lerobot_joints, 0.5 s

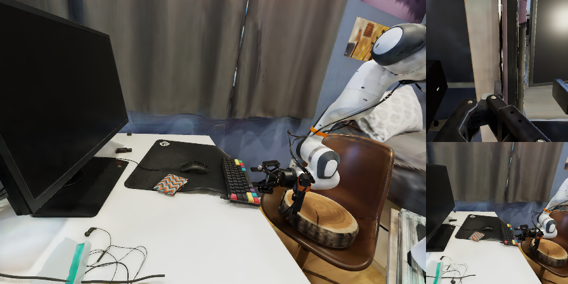R joints -49 55 17 -126 91 105 -90, 506 11 30, 64 77 -3, 3 2 100, 62. Camera 214 593 398, 62 -70 -36, -71 -69 12
{"j1.pos": -49.0, "j2.pos": 54.7, "j3.pos": 17.2, "j4.pos": -126.1, "j5.pos": 90.9, "j6.pos": 105.1, "j7.pos": -89.5, "grip.pos": 70}

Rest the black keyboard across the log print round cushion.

{"j1.pos": -47.2, "j2.pos": 56.4, "j3.pos": 17.7, "j4.pos": -123.9, "j5.pos": 92.9, "j6.pos": 106.9, "j7.pos": -90.2, "grip.pos": 25}
